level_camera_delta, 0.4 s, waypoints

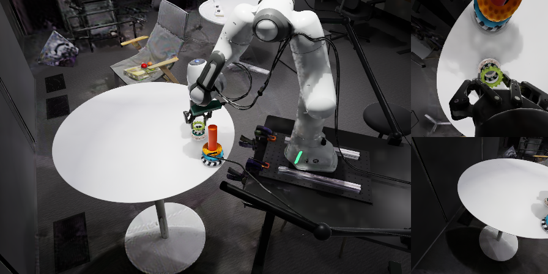R -39 980 1171, 0 100 -1, -93 0 -37, 66. Camera 1045, 0 67 74, 100 0 0

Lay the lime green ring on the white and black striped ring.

R505508498501502499480
